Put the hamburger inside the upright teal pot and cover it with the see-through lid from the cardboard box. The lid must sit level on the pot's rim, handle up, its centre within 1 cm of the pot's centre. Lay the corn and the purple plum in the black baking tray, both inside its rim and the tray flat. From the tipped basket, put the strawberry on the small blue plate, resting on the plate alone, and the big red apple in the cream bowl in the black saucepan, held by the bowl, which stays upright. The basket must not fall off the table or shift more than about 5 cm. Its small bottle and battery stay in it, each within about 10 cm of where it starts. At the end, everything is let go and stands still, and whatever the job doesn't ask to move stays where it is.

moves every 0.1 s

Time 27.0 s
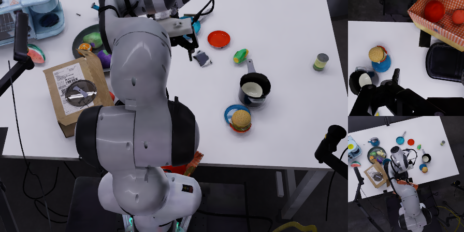C559 R503737437518595473402519499088e483660336

R509508500
R518515499501500501500
R535529500504501503500
R544537499506501503500
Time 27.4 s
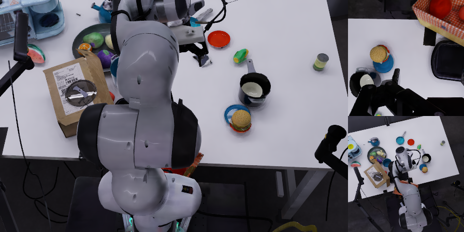C559 R512746436516596476401516501088e484660336

R549542497506501504500
R546541498506500504500
R547540500507501504500
R548541500508501504500
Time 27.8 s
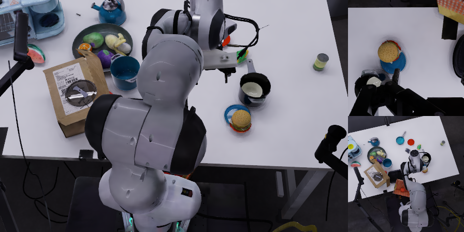C559 R533763435510598485401510504088e487660338

R547542500507501505500
R546541500507501505500
R544541501507501505500
R542543501507501504500
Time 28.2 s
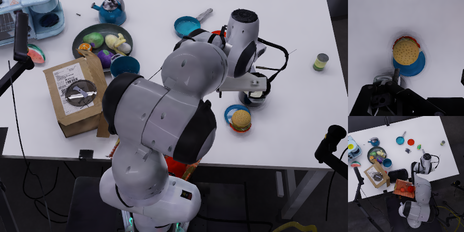C559 R552781434503600495400503506088e493661347

R533539501505501503500
R525535502503500502500
R512524503502500502500
R507517502
